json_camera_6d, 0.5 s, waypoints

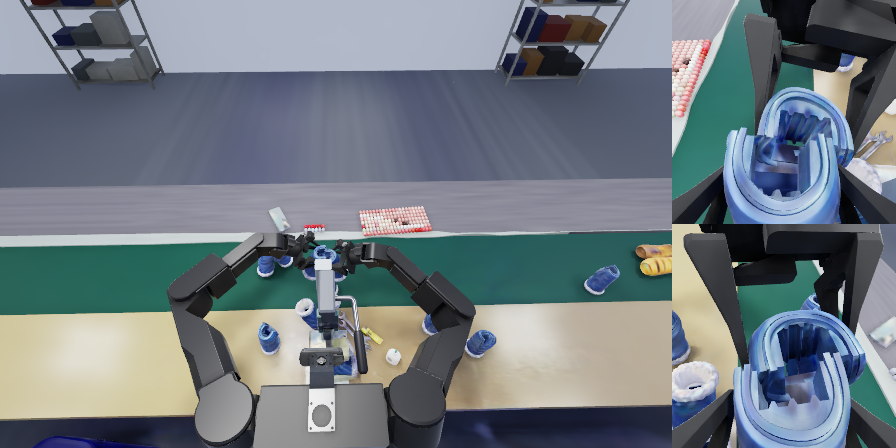R -21 130 1124, -87 15 46, 14 -82 55, 63. L -60 116 1128, 84 27 46, 9 78 -62, 66. Camera 1227, 0 -64 -77
{"right": {"position": [-0.021, 0.130, 1.124], "rotation": [-0.464, -0.546, -0.697, 0.144, -0.823, 0.549], "gripper": 0.063}, "left": {"position": [-0.060, 0.116, 1.128], "rotation": [0.529, -0.566, -0.632, 0.089, 0.777, -0.623], "gripper": 0.066}}

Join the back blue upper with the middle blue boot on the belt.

{"right": {"position": [-0.021, 0.130, 1.125], "rotation": [-0.472, -0.543, -0.695, 0.143, -0.824, 0.548], "gripper": 0.022}, "left": {"position": [-0.061, 0.115, 1.129], "rotation": [0.523, -0.573, -0.631, 0.094, 0.775, -0.625], "gripper": 0.092}}
